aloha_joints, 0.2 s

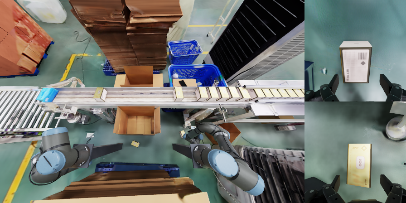R joints -123 -226 -64 14 108 -53, 171 -644 -768, 11 31 -94, 33 -91 -26, 88. L joints 31 -216 -66 0 95 19, -58 795 -745, 4 -20 -98, 98 20 0, 87. Camera 118 -94 779, 40 1 -92, 0 -100 -1
[0.534, -3.767, -1.153, -0.008, 1.660, 0.325, 1.00, -2.150, -3.941, -1.119, 0.239, 1.887, -0.928, 1.00]

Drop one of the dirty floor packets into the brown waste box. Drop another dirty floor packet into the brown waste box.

[0.536, -3.773, -1.145, -0.014, 1.660, 0.326, 1.00, -2.150, -3.941, -1.119, 0.239, 1.887, -0.928, 1.00]
